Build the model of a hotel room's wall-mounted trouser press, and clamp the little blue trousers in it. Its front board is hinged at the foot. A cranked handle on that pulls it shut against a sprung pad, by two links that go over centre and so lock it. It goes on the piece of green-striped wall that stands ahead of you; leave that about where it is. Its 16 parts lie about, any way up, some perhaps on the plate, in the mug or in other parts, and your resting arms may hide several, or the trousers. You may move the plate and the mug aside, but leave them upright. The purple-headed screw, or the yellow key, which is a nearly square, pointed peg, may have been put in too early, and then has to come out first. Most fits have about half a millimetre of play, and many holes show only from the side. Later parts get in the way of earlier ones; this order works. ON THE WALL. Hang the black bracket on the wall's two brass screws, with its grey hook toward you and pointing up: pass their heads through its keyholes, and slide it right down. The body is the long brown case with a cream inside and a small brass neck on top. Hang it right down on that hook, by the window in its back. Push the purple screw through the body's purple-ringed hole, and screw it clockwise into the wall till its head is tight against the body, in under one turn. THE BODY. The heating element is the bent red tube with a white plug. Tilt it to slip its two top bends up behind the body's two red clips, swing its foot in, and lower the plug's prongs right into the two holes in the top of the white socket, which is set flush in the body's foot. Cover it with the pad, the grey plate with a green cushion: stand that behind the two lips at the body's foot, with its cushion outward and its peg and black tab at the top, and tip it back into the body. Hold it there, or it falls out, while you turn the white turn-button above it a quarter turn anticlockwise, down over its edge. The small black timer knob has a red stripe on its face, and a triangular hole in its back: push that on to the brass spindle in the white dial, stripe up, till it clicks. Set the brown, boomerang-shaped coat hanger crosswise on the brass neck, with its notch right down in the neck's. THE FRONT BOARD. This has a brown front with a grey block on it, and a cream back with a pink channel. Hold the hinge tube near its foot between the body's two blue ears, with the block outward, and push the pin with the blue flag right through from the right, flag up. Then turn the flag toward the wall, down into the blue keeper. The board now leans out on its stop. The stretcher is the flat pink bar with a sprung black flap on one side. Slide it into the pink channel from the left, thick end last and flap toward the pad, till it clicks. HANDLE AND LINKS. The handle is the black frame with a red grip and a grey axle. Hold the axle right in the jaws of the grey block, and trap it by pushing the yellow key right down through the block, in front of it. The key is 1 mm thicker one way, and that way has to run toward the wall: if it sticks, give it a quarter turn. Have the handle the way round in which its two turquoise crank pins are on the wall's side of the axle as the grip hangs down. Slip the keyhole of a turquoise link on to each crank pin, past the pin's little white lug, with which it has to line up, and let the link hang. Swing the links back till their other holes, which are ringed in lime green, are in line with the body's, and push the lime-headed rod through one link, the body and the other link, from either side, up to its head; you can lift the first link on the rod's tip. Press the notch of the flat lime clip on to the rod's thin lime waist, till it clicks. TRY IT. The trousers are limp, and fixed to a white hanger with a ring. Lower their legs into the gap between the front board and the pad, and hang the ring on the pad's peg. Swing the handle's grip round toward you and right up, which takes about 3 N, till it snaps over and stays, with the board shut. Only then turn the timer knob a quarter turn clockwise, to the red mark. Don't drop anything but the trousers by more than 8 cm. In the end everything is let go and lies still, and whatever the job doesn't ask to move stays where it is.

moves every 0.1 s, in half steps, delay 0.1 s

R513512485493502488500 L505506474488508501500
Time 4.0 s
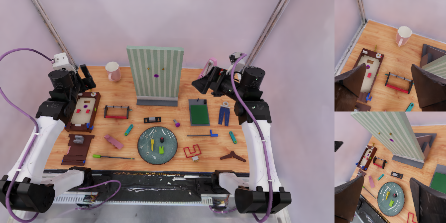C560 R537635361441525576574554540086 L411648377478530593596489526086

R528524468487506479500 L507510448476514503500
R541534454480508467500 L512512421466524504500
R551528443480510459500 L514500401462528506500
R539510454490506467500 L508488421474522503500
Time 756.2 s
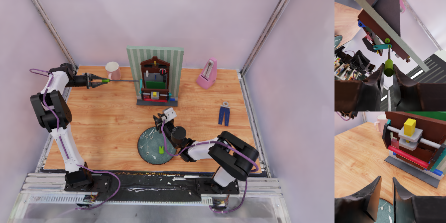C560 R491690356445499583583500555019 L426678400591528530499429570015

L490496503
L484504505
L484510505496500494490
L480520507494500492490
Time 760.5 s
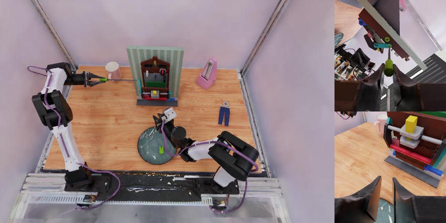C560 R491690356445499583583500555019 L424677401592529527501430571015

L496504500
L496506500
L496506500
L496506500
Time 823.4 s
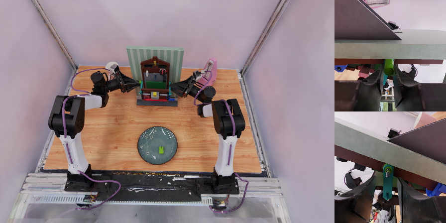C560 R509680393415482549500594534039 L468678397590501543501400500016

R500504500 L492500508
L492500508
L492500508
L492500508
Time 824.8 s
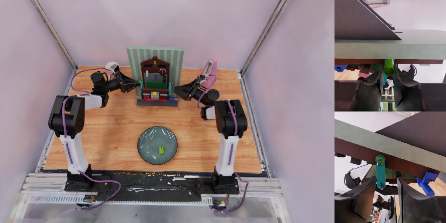C560 R515685391416485552501596530039 L468678397590501543501400500016

R507478478508494502500 L502502500500500500523
R503478482508494500500 L504502498500502500523
R501480484508494500500 L504502498500502500521
R501478484508494500500 L498506496
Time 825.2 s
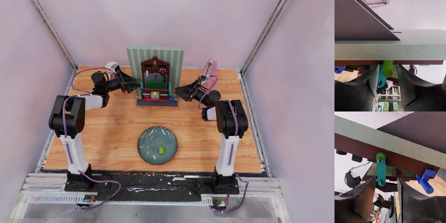C560 R516685390416484552501595530039 L469677397590500543501400498037

R501478486508496500500 L490510499
R501480488506496500500 L488512501
R501480490506498502500 L488512501
R500482494 L488512501
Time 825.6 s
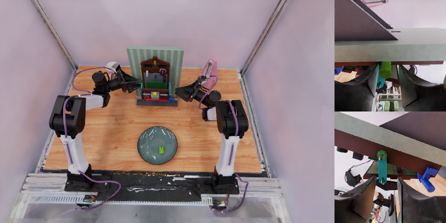C560 R516684389415484550501595531039 L470676397591499542501400497038

R500490496 L490512499
L494510498
L494510498
L494510498
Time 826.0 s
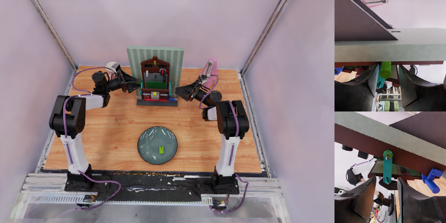C560 R516682388415482549500594534039 L470676397591499542501400497038

L494510498
L494510498
L496510498
L500508498
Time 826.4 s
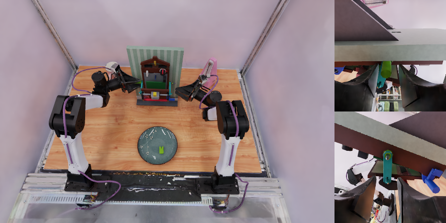C560 R516682388415482549500594534039 L469677397590500543501400498038

L500508496
L502506496
L502504498
hold
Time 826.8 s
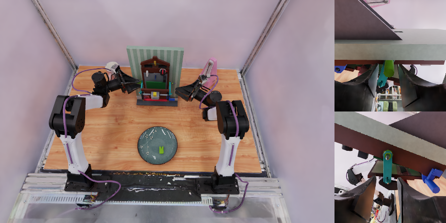C560 R516682388415482549500594534039 L469678397591501542501400500038

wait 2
R493506474502506492500 L484498493
R485512445503510484500 L465498486
R485508449505510484500 L465498486
R481500447513512479500 L463488486
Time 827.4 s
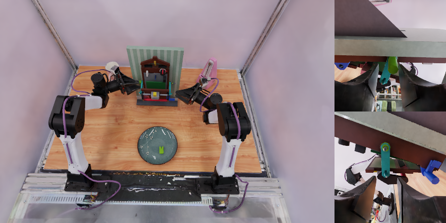C560 R517684383416486552503595531039 L467680396591502542501400502038

R475506443513512475500 L469478484508500500500
R474526429506514472500 L469478480508498500500
R472524423508514467500 L456476474510496503500
R472522425510516465500 L450462469518496507500
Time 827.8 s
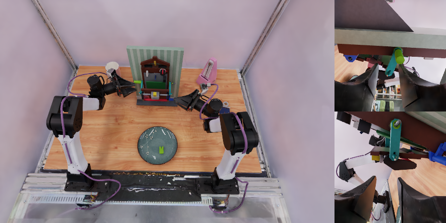C560 R514683372417492555514592535039 L462683395590503543501400505038

R474530425508518463500 L448448465527498509500
R481532451504514472500 L464442470527500509500
R483538453500516470500 L466448468531500512500
R485544451498520466500 L466458464533498518500
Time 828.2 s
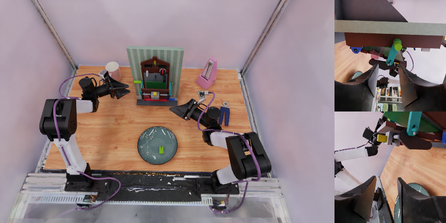C560 R510682359420498559528587541039 L454681391589504545504400501038

R480548431496520462500 L458462458535496522500
R480540423500520460500 L456458460540494526500
R484546429498524458500 L462458464544494528500
R491560440493526456500 L472464468540494526500
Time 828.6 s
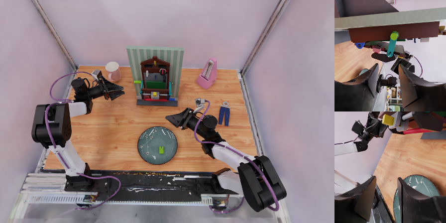C560 R506682347423505564541581542039 L448679387587506549513401489038

R495570440489532453500 L476472467540494528500
R499572440489536451500 L476474469542492530500
R503570452489534455500 L479474475538492526500
R509570453491538450500 L479470477542490528500
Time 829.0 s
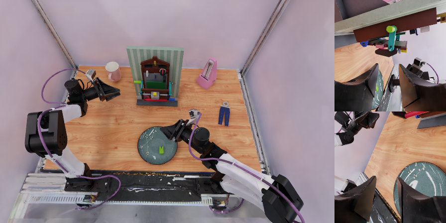C560 R501684333430516569555574539039 L444677382585508552524406475038

R514568457493544446500 L479470479544488530500
R510550467495538454500 L481474483536488526500
R506528468500538458500 L479470483540488528500
R507518476502544458500 L479470483544486532500
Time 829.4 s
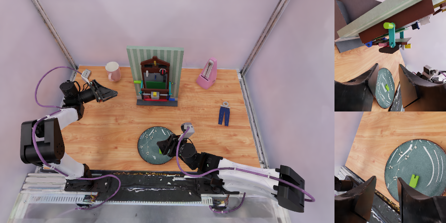C560 R499694322442533574573561530039 L442675379582509556536415462038

R502526466501546454506 L477474479548484535500
R498534458501544450506 L477470477550484537500
R513546475503546446505 L475466479552482539500
R521550487505544444500 L473468482552482539500
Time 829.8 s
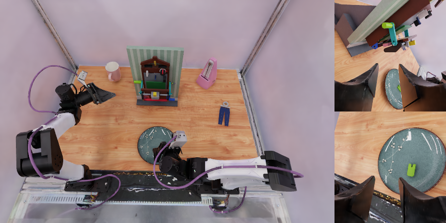C560 R495698314461545580588544518044 L440673375578509562549429449038

R526548505507536446500 L473472482552482539500
R527552514509530443500 L473472484550482539500
R528552530509520445500 L473474484548482537500
R524544539509512451500 L473474486544482534500
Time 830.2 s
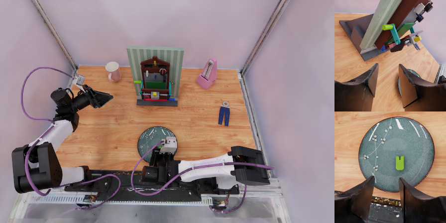C560 R496708312485553583598521504045 L437670371573507568562451439038

R518532543510504459500 L475476487540484530500
R512512535510502469500 L480480495529488520500
R501500522511498479500 L478478493531488522500
R495492514509498485500 L475476489533486524500
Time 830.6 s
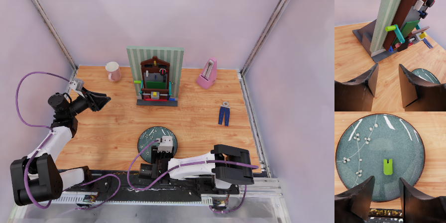C560 R499714316497555584600505500045 L435669369569505572570468436038

R495488512509498489500 L475472485535486524500
R495488512510500491500 L477464487537488524500
R495490512510500491500 L479466491533490520500
R497492510510500491500 L480472493531490520500
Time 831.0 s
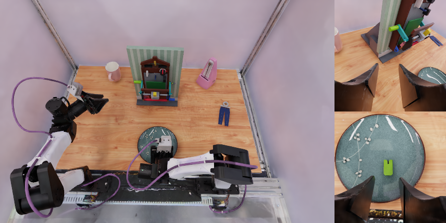C560 R498714317497554584600504501045 L432668366566503575575482436038

R502496508506500492500 L479474491529490518500
R508498504504500494500 L479472489529490518500
R508498502 L484472493525492515500
R504500500 L488474497521492511500
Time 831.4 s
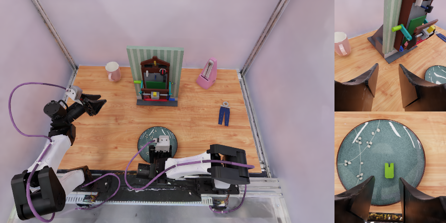C560 R498713318498551586600501501045 L430668365564501577577493437038

L492478500514494507500
L494480500512494505500
L494480500510496503500
L494480500510496503500
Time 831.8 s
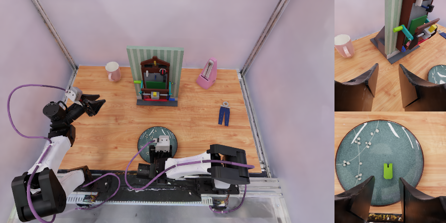C560 R498713318499551586600500501045 L430667365563500578578497437038

L496482500510496503500
L496486500508496502500
L496494500
hold
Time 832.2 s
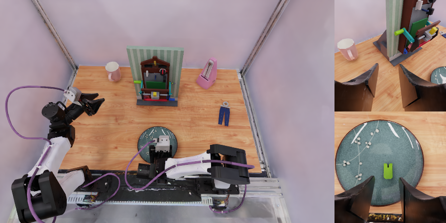C560 R498713318499551586600500501045 L429665365562497579579501438038

hold
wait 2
R501518510
R503534520500498500500
R503536522
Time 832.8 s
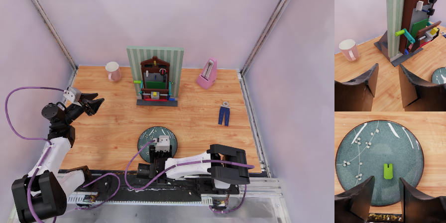C560 R498713319499551586600500501045 L429665365561496579579502439038

R507546522
R503544518500496496500
R501544516
R503540514500496498500
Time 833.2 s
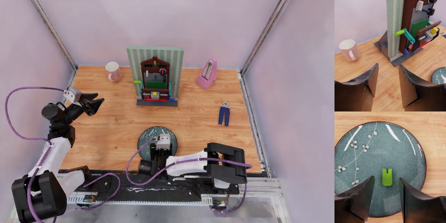C560 R499717322499550587600500501045 L429665365561496579579502439038

R502530508
R502528506
R502528508
R506532508
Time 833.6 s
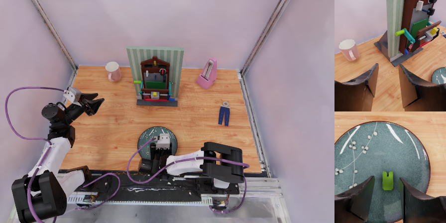C560 R498719324498549587600501502045 L429665365561496579579502439038

R509536510
R508532508
R506528504
R506522500
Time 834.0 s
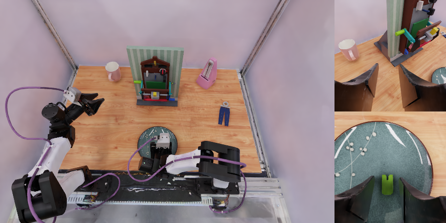C560 R498722326499548587600500501045 L429665365561496579579501439038

R506520496496496496500
R508520496496496496500
R510520495496496496500
R508518496496498496500
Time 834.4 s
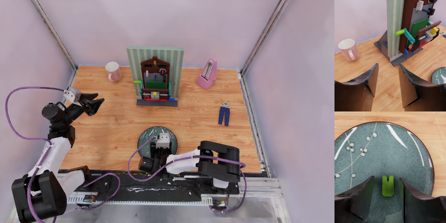C560 R499722326498548588600500502045 L429665365561496579579501439038

R502512496
R498506498
R498506496
R498506496
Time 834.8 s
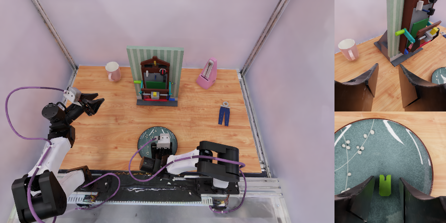C560 R499724326498549587600499503045 L429665365561496579579501439038

R500506496
R500506498
R500502498
R500500496
R500500496498500500460
R500500498498500500460
R500500498498500500466
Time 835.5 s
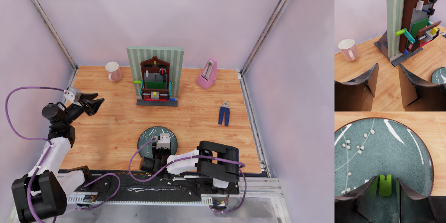C560 R499724326498549587600499503028 L429665365561496579579501439038

R500498498498500500480
R500498498498500500479
R500498498498500500479
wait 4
R500478498
R500456500
R500436500
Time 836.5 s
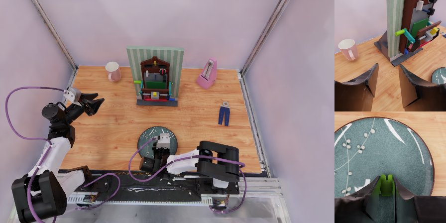C560 R499724325498550586600499503021 L429665365561496579579501439038

R494416504
R488414509508502506490
R491424511508502506490
R505432522507502518490
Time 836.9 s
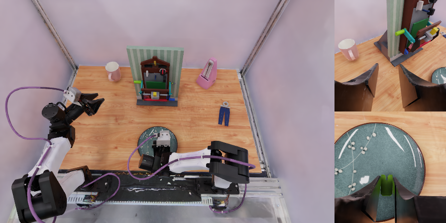C560 R499716324498553585600498504021 L429665365561496579579501439038

R518432535504502532490
R525424549503502548490
R527428551503500552490
R515434547503498554490
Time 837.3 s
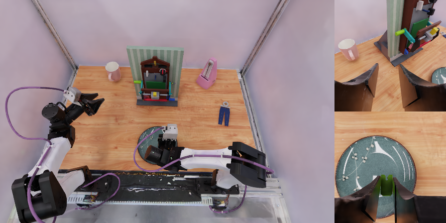C560 R504707329494555584599512500021 L429665365561496579579501439038

R505436546503498554490
R501434546503498554490
R499430548503498556490
R497428548505498556490
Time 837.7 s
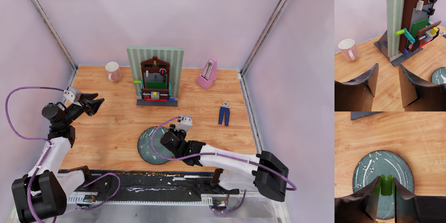C560 R509699335483554582593536495021 L429665365561496579579501439038

R495428550507498558490
R493426552507498558490
R493424554509498560490
R491420559510498562490
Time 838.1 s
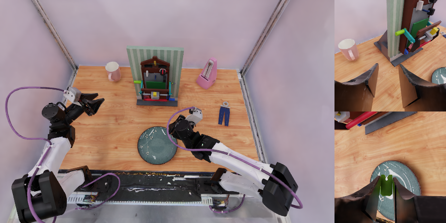C560 R512692343474551582582557491021 L429665365561496579579501439038

R490416563512498563490
R488416569514498563490
R486412575516498565490
R485416583518496565490
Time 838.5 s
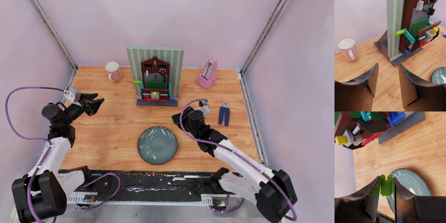C560 R515687351465546582565575485021 L429665365561496579579501439038

R485414589518496565490
R484412599520498565490
R482410603524500565490
R477404581527498553490
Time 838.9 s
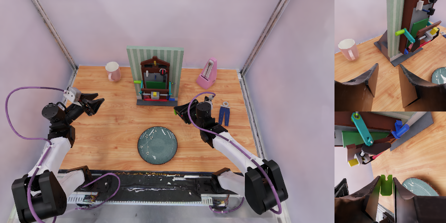C560 R517687363458542581543587477021 L429665365561496579579501439038

R477404585531502550490
R479404587531504550490
R485410581530506542490
R490424577528508538490
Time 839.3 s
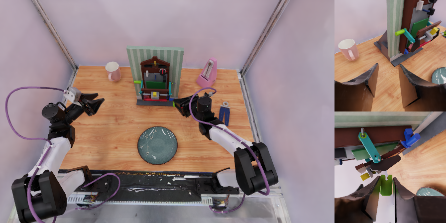C560 R515686373453534581524594474021 L429665365561496579579501439038

R490422567528508534490
R490420563530506530490
R491426561530508526490
R493428552529508524490
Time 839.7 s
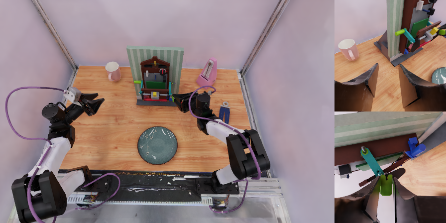C560 R514687380453530583512595472021 L429665365561496579579501439038

R493430548529508522490
R495430546529508520490
R499426546531510516490
R501426552531512512490
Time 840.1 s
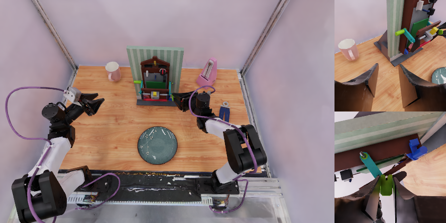C560 R514688382450528582505595470021 L429665365561496579579501439038

R501426558533514510490
R502428564533516508490
R502428570533516508490
R504428568532518506490
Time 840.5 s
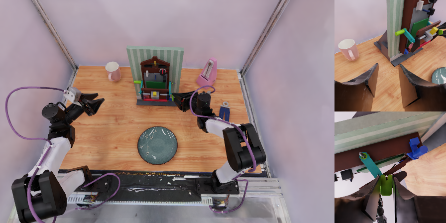C560 R513688382447528580504595470021 L429665365561496579579501439038

R504426568532520506490
R504426568532524504490
R504426568534524504490
R504426568534524504490
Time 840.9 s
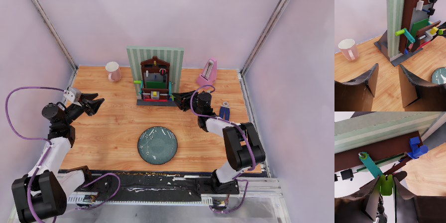C560 R513688382445527579503595469021 L429665365561496579579501439038

R504426568534524504490
R504426568534524504490
R504426568534524504490
R503446552524518503490
R502464534516512503490
R503482518508506502490
R502500502500500500490
R512502495
R522500491
R529490486508502498490
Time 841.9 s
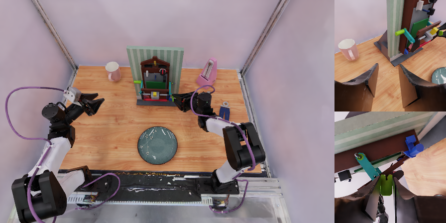C560 R514690381444531577503594465021 L429665365561496579579501439038

R537482484512502499490
R522456497510504499490
R505430514506506500490
R492414529502508500490
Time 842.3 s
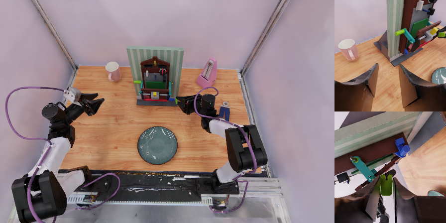C560 R519693379446536576502591459021 L429665365561496579579501439038

R493398544500512502490
R491394547500514502490
R490404543496516502490
R486430535498512500490
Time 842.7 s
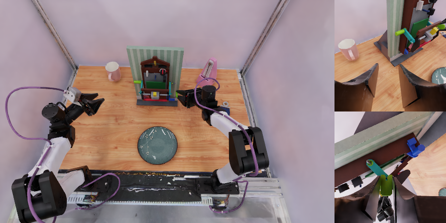C560 R518684384449541576500588453021 L429665365561496579579501439038

R482450529504510500490
R485468521510506499490
R483478523512506499490
R482476527514504499490
